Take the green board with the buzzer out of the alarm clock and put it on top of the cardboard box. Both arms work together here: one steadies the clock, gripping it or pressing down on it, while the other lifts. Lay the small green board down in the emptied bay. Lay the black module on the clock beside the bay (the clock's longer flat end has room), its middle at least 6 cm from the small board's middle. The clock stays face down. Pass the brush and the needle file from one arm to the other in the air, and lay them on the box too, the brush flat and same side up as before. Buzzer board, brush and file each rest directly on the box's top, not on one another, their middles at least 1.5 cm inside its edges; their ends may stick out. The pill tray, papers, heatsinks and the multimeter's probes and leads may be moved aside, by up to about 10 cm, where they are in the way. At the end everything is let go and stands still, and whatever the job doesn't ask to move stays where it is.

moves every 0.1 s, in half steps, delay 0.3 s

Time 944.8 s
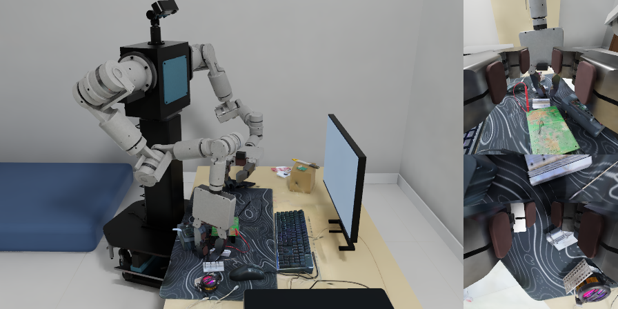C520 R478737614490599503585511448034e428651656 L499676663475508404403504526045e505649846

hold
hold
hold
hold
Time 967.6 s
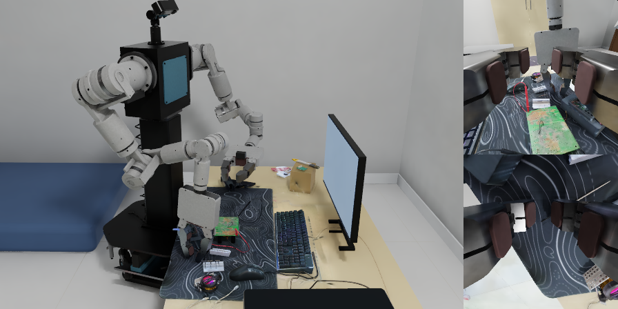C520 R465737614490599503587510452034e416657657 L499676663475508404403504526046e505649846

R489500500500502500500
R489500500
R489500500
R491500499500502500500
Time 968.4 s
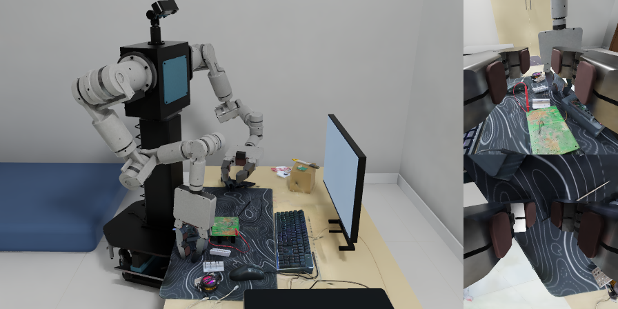C520 R461737614491600503586510450034e414657657 L499676663475508404403504526046e505649846

R489500500
R489502500501502502500
R491500499
R490500497
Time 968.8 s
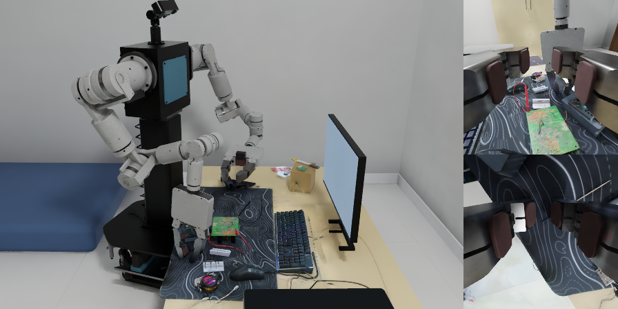C520 R459737614491600503585510449034e413657658 L499676663475508404403504526045e505649846

R489500498500502500500
R489500500
R491500499
R491500499
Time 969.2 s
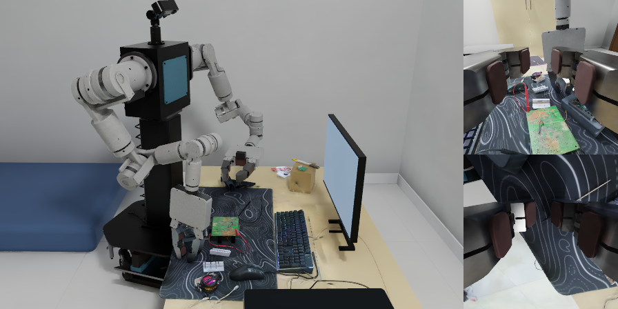C520 R457737613490599504585510448034e412658658 L499676663475508404403504526045e505649846

R489500500500502500500
R489500500
R489500500
R489500498500502500500
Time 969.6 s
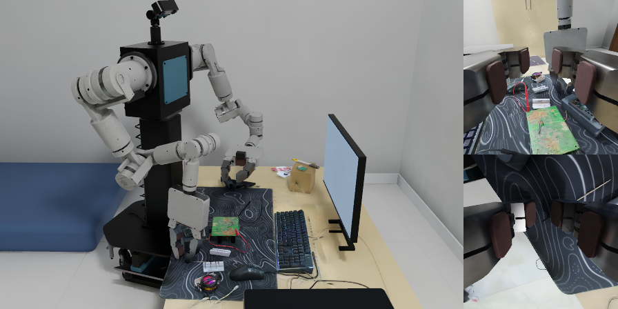C520 R455737613490599504584510447034e411658658 L499676663475508404403504526045e505649846

R489502500
R491500499
R489500500500502500500
R489500500
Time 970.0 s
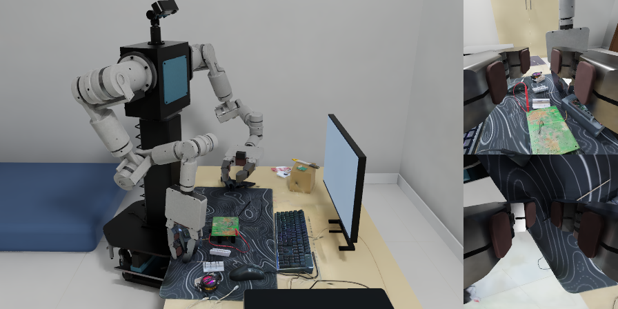C520 R453737613490599504584510446034e409658659 L499676663475508404403504526045e505649846

R489500500
R489500500500502500500
R489500498
R490500497
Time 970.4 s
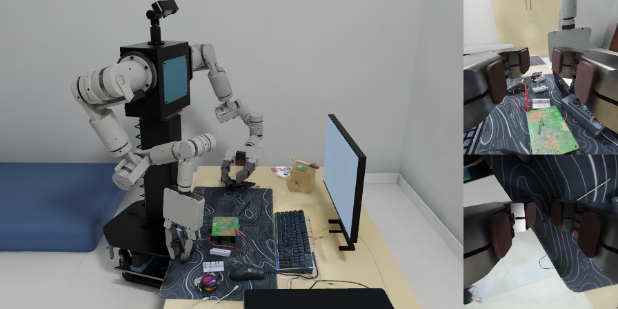C520 R451737613490599504583510445034e408658659 L499676663475508404403504526046e505649846

R491500499
R489500500500502500500
R489500500
R489500500
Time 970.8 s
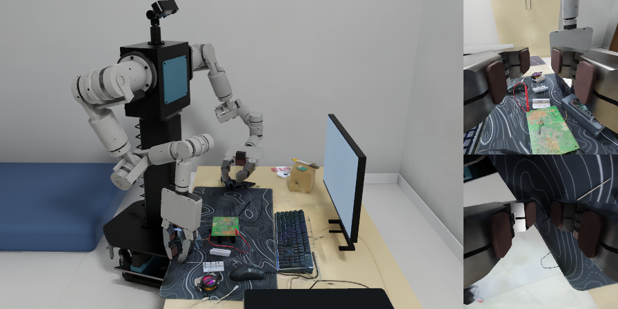C520 R449737612490599504582510444034e407658659 L499676663475508404403504526045e505649846

R494500500
hold
hold
hold
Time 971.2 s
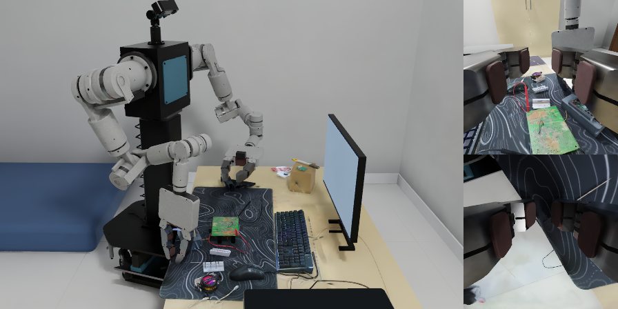C520 R447737612490599504582510444034e405658660 L499676663475508404403504526046e505649846

hold
hold
hold
hold
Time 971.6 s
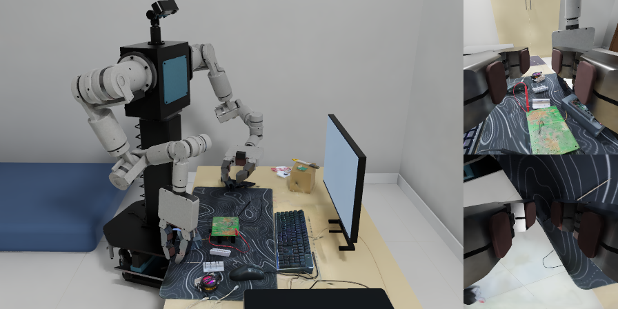C520 R446737612490599504582510444034e405658660 L499676663475508404403504526045e505649846

hold
hold
hold
hold
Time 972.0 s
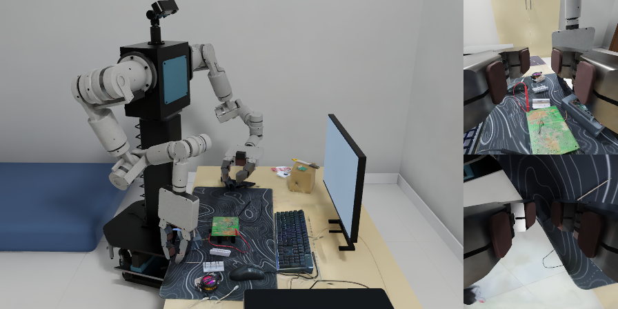C520 R446737612490599504582510444034e405658660 L499676663475508404403504526045e505649846

hold
hold
hold
hold
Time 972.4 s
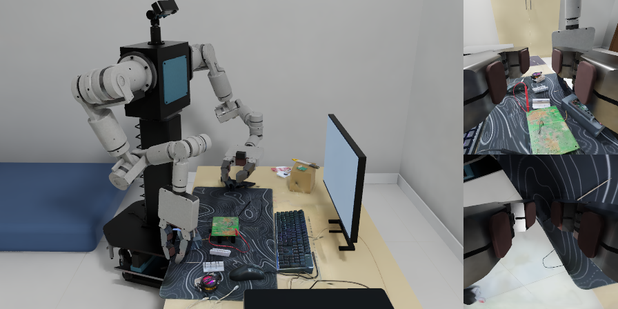C520 R446737612490599504582510444034e405658660 L499676663475508404403504526045e505649846

hold
hold
hold
hold
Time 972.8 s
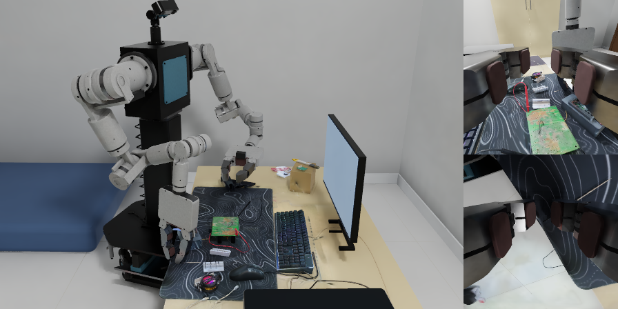C520 R446737612490599504582510444034e405658660 L499676663475508404403504526045e505649846

hold
hold
hold
hold
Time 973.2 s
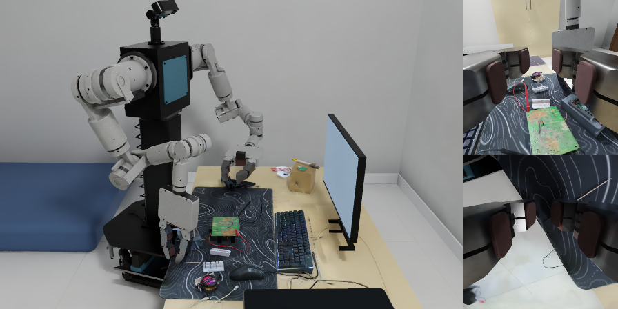C520 R446737612490599504582510444034e405658660 L499676663475508404403504526046e505649846

hold
hold
hold
hold
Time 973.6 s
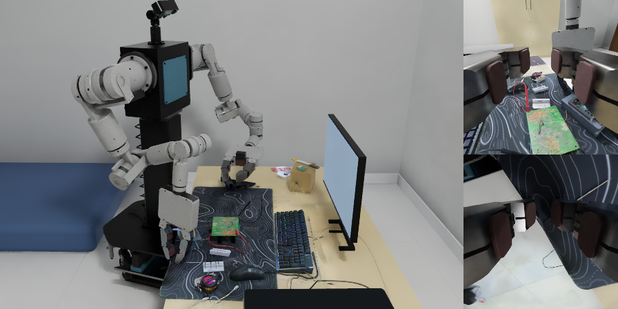C520 R446737612490599504582510444034e405658660 L499676663475508404403504526045e505649846

hold
hold
hold
hold
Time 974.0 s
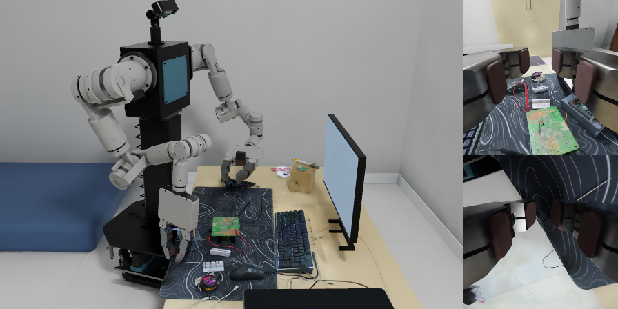C520 R446737612490599504582510444034e405658660 L499676663475508404403504526046e505649846

hold
hold
hold
hold
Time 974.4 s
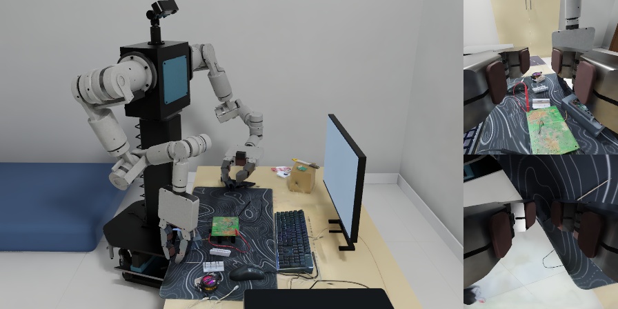C520 R446737612490599504582510444034e405658660 L499676663475508404403504526045e505649846

hold
hold
hold
hold
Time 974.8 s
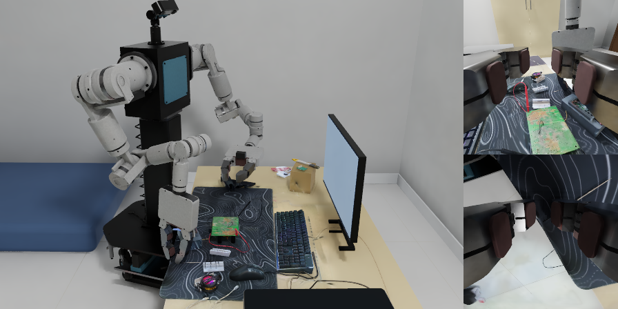C520 R446737612490599504582510444034e405658660 L499676663475508404403504526046e505649846

hold
hold
hold
hold
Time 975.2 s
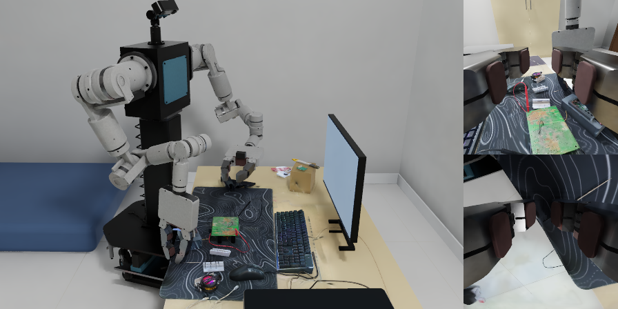C520 R446737612490599504582510444034e405658660 L499676663475508404403504526045e505649846

hold
hold
hold
R500496500
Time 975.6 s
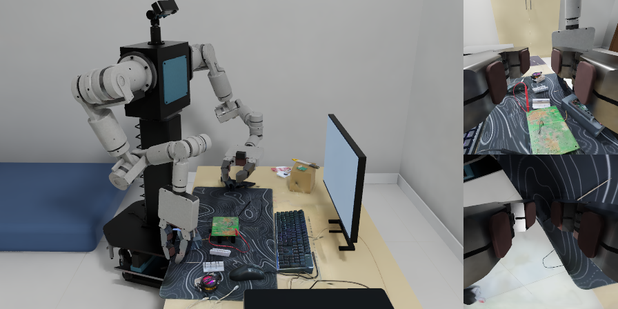C520 R446737612490599504582510444034e405658660 L499676663475508404403504526046e505649846

R500494500
R504494501
R508494499
R510496499
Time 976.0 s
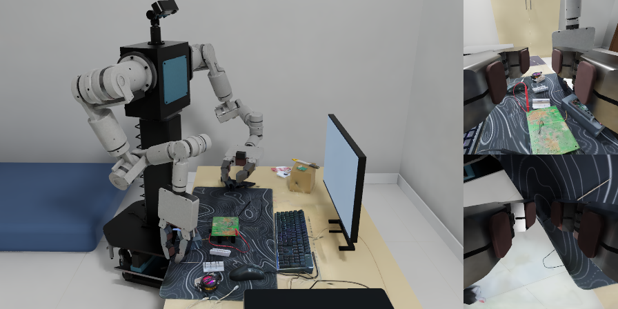C520 R446737613490599504582511444034e405658660 L499676663475508404403504526045e505649846

R512498498
R512500498
R512500498
R512500498
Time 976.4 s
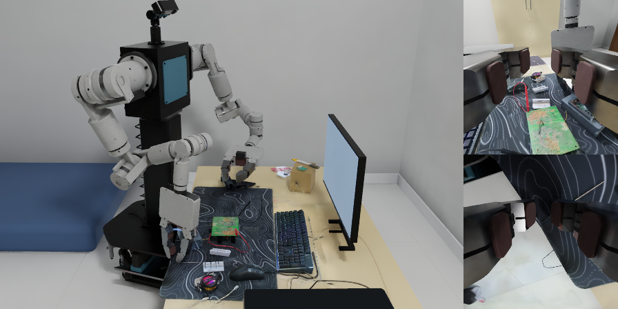C520 R448736612490599504582511444034e407658659 L499676663475508404403504526045e505649846

R514500497
R510500499
R506502500
R504504499
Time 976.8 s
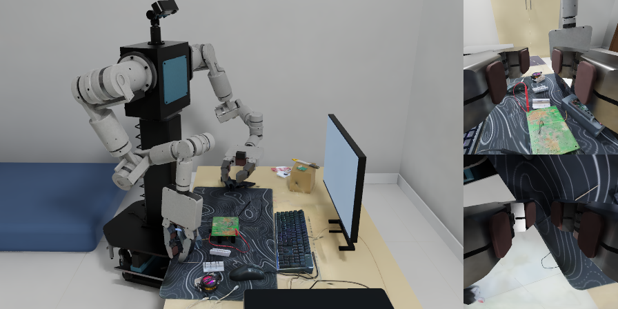C520 R450736612490599505582511444034e408658659 L499676663475508404403504526045e505649846

R500504500
R500504500
hold
R500502500
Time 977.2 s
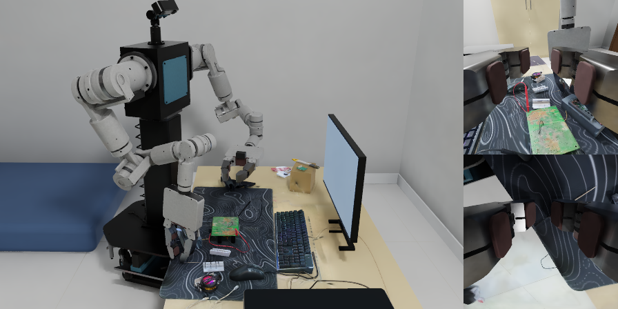C520 R451737612490599505582511444034e409658659 L499676663475508404403504526045e505649846

R500502500
hold
hold
hold
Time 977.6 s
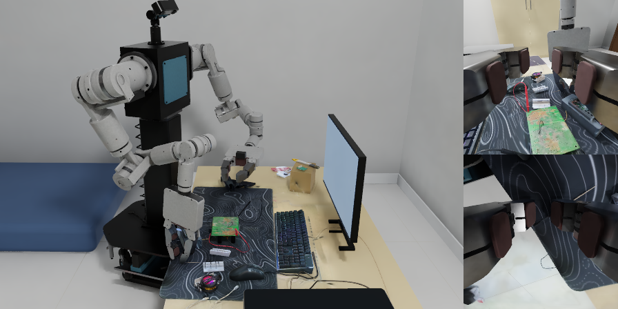C520 R451737612490599504582511444034e409658659 L499676663475508404403504526046e505649846

hold
hold
hold
hold
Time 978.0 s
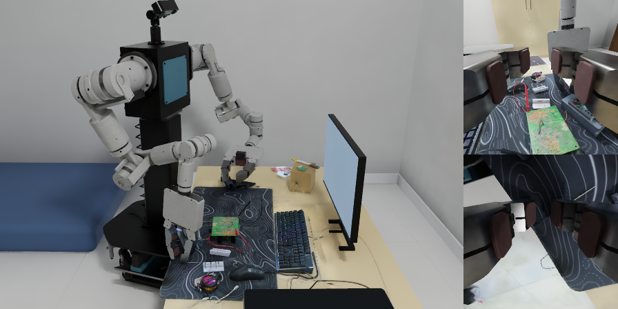C520 R451737612490599504582511444034e409658659 L499676663475508404403504526045e505649846

hold
hold
hold
hold
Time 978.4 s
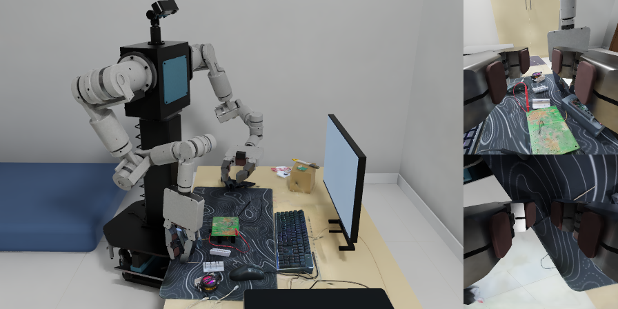C520 R451737612490599504582511444034e409658659 L499676663475508404403504526046e505649846

hold
hold
hold
hold
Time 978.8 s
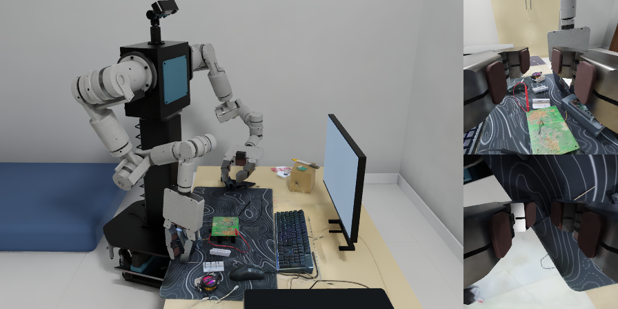C520 R451737612490599504582511444034e409658659 L499676663475508404403504526045e505649846

hold
hold
hold
hold
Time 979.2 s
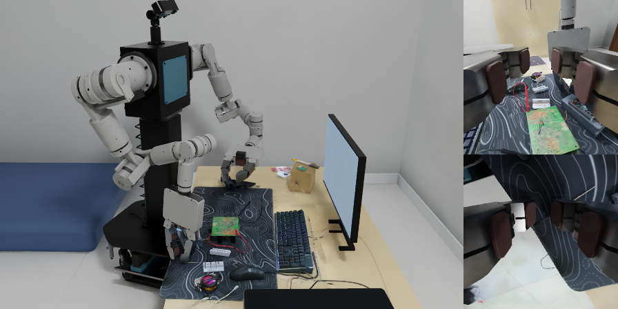C520 R451737612490599504582511444034e409658659 L499676663475508404403504526046e505649846

hold
hold
hold
hold
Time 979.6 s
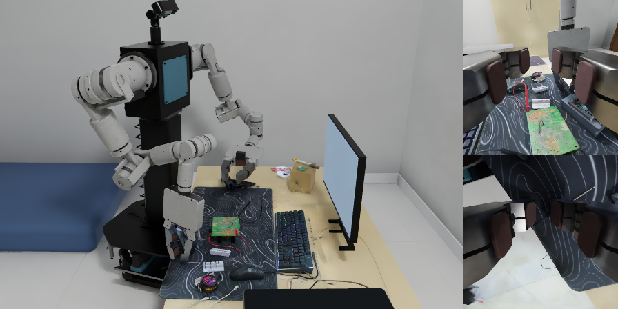C520 R451737612490599504582511444034e409658659 L499676663475508404403504526045e505649846

hold
hold
hold
hold
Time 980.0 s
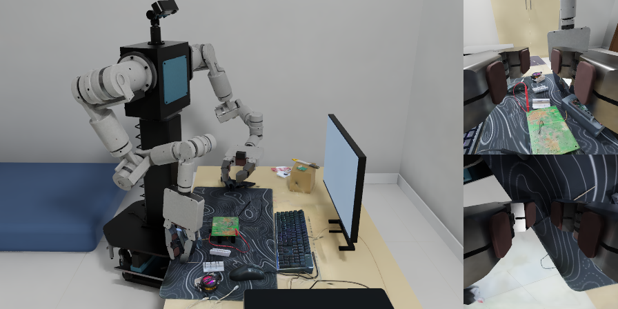C520 R451737612490599504582511444034e409658659 L499676663475508404403504526045e505649846

hold
hold
hold
hold
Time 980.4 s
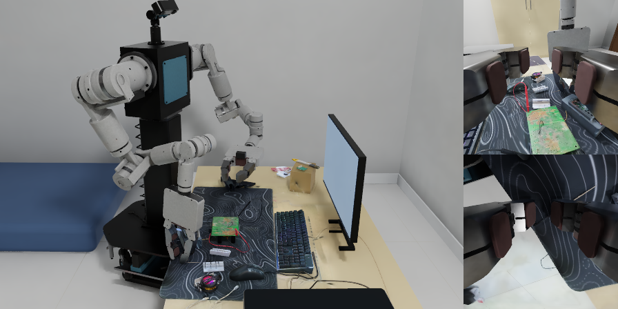C520 R451737612490599504582511444034e409658659 L499676663475508404403504526045e505649846

hold
hold
hold
hold
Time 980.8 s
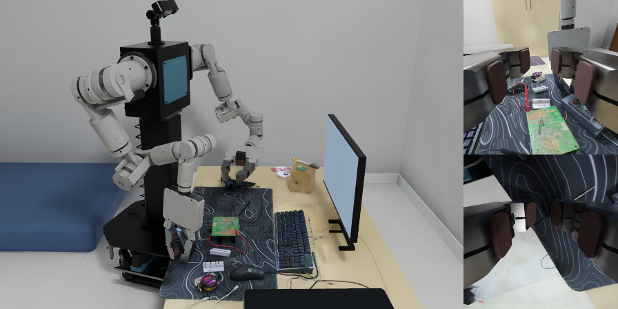C520 R451737612490599504582511444034e409658659 L499676663475508404403504526045e505649846

hold
hold
hold
hold
